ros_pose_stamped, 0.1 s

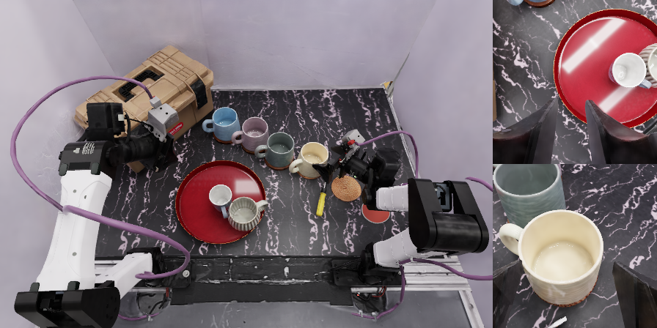R 344 -216 104, 72 68 -17, 69 -73 2, 91. L 259 236 262, 57 -51 -65, -67 -74 0, 27. Camera -126 22 852, 51 2 -86, 0 -100 -3
right_pose: {position: {x: 0.3444, y: -0.2162, z: 0.1037}, orientation: {x: -0.708, y: -0.287, z: -0.602, w: 0.233}}
right_gripper: {position: 0.0908}
left_pose: {position: {x: 0.2591, y: 0.2363, z: 0.2617}, orientation: {x: 0.846, y: -0.327, z: 0.393, w: 0.150}}
left_gripper: {position: 0.0269}

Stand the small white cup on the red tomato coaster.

right_pose: {position: {x: 0.3071, y: -0.2271, z: 0.0966}, orientation: {x: -0.727, y: -0.287, z: -0.577, w: 0.238}}
right_gripper: {position: 0.0916}
left_pose: {position: {x: 0.2592, y: 0.2361, z: 0.2618}, orientation: {x: 0.846, y: -0.328, z: 0.393, w: 0.150}}
left_gripper: {position: 0.0271}
